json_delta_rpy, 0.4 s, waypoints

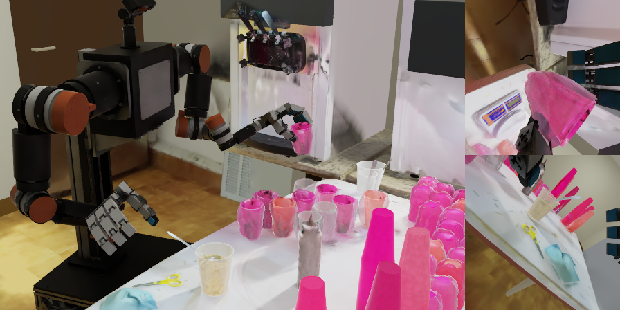R 278 -477 138, 78 0 -62, 1 100 2, 141, tips -102 -34 150, -162 -199 128, -134 -218 125, -105 -237 123. L 539 321 205, 63 1 -77, 21 96 19, 52, tips -100 58 140, -111 134 142, -76 136 136, -46 146 129. Camera 981 -1682 862, -32 88 -34, 94 34 0

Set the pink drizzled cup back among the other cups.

{"right": {"thumb": {"thumb_x": 0.2, "thumb_y": 0.0, "thumb_z": 0.0}, "index": {"index_x": -0.1, "index_y": -0.2, "index_z": -0.1}, "middle": {"middle_x": -0.6, "middle_y": -0.9, "middle_z": -0.6}, "ring": {"ring_x": -0.2, "ring_y": -0.3, "ring_z": -0.2}}, "left": {"position": {"x": 6.8, "y": -192.4, "z": -51.8}, "rotation": {"roll": -4.1, "pitch": 3.9, "yaw": -34.0}, "grip": 0.35, "thumb": {"thumb_x": 0.0, "thumb_y": 0.3, "thumb_z": -0.2}, "index": {"index_x": -0.4, "index_y": 0.6, "index_z": 0.1}, "middle": {"middle_x": -0.3, "middle_y": 0.4, "middle_z": 0.2}, "ring": {"ring_x": -0.3, "ring_y": 0.5, "ring_z": 0.3}}}
